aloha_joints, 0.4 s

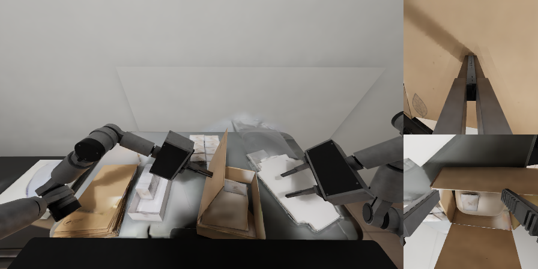R joints 147 -59 -87 -110 89 135 158, 388 -288 162, 16 51 -85, -98 21 -5, 68. L joints -131 -78 145 -122 -67 67 -79, 397 -22 207, -9 -88 -47, -1 -48 88, 0. Torso joints 644. Base. Head 0 40. Camera 140 1 590, 76 0 -64, 1 -100 0
[-2.293, -1.354, 2.523, -2.127, -1.163, 1.165, -1.387, 0.00, 2.563, -1.028, -1.520, -1.914, 1.554, 2.354, 2.750, 0.74, 0.644, 0.000, 0.000, 0.000, 0.000, 0.697]

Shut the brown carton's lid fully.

[-2.331, -1.425, 2.596, -2.089, -1.086, 1.187, -1.457, 0.00, 2.563, -1.027, -1.519, -1.914, 1.553, 2.355, 2.751, 0.74, 0.644, 0.000, 0.000, 0.000, 0.000, 0.696]
